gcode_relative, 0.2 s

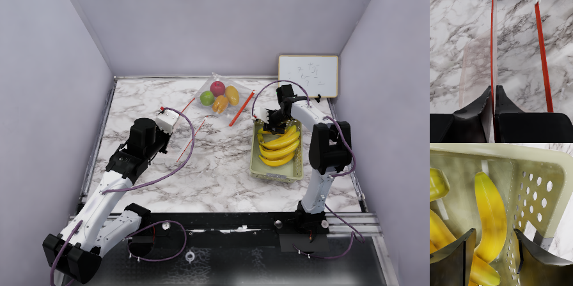R 417 -237 52, 21 32 -92, 98 -4 21, 48. L 277 202 219, 81 -31 -49, -45 -87 -19, 2. Camera -163 41 951, 49 -1 -87, -1 -100 1

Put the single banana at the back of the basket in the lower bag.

T1 G91 G1 X-0.7 Y1.6 Z-5.0 A0.0 B0.6 C0.7 S48.2
T2 G91 G1 X0.0 Y0.0 Z0.0 A0.0 B0.0 C0.0 S0.0
